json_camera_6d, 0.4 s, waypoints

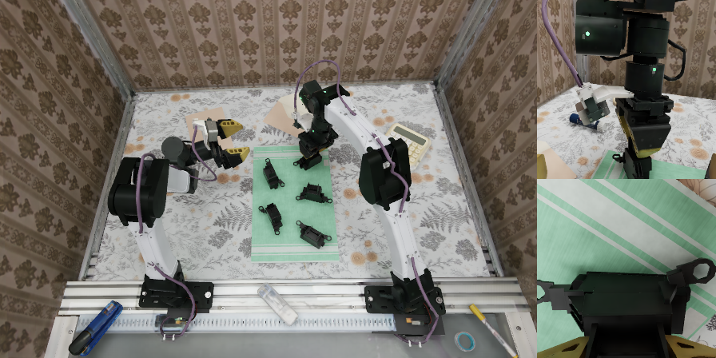R 139 -85 1032, -7 48 87, 84 -44 31, 31. L -74 -112 918, 95 -31 -2, 25 82 -51, 77. Camera 943, -5 -48 -88
{"right": {"position": [0.139, -0.085, 1.032], "rotation": [-0.537, -0.754, 0.377, 0.841, -0.444, 0.310], "gripper": 0.031}, "left": {"position": [-0.074, -0.112, 0.918], "rotation": [-0.175, -0.480, -0.859, 0.251, 0.822, -0.511], "gripper": 0.077}}

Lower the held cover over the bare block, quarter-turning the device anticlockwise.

{"right": {"position": [0.149, -0.066, 1.025], "rotation": [-0.792, -0.540, 0.284, 0.607, -0.655, 0.449], "gripper": 0.000}, "left": {"position": [-0.074, -0.113, 0.918], "rotation": [-0.175, -0.479, -0.860, 0.251, 0.823, -0.509], "gripper": 0.078}}
